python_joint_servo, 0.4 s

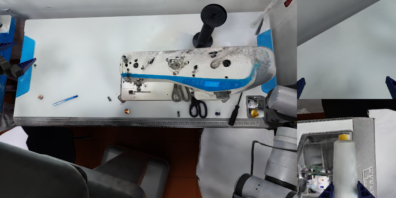R joints -31 -54 9 -64 -44 83 -17, 377 -528 43, 6 -25 -97, -98 -22 0, 29. L joints 21 41 41 -118 85 64 128, 346 416 220, 77 -30 -57, -37 -93 0, 103. Camera 208 -150 843, 13 12 -98, 26 -96 -8
right.servo_j([-0.548, -0.934, 0.162, -1.122, -0.765, 1.442, -0.299])
right.gripper.move(0.029)
left.servo_j([0.363, 0.715, 0.715, -2.052, 1.486, 1.113, 2.226])
left.gripper.move(0.103)

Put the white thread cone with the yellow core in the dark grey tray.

right.servo_j([-0.552, -0.928, 0.154, -1.106, -0.769, 1.439, -0.305])
right.gripper.move(0.000)
